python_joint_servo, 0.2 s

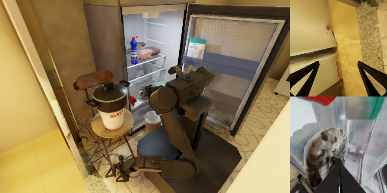R joints -18 1 19 -106 57 56 48, 502 -103 444, 86 -12 -49, 49 -6 87, 0. L joints -46 -9 35 102 -41 -4 -31, 40 558 298, 32 80 -50, -19 -47 -86, 99. Camera -443 701 1224, 63 -53 -56, -64 -77 0
right.servo_j([-0.321, 0.012, 0.332, -1.843, 0.994, 0.976, 0.841])
right.gripper.move(0.000)
left.servo_j([-0.804, -0.157, 0.616, 1.785, -0.709, -0.071, -0.541])
left.gripper.move(0.099)

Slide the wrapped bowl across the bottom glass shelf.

right.servo_j([-0.385, -0.018, 0.285, -1.804, 0.962, 1.044, 0.861])
left.gripper.move(0.100)
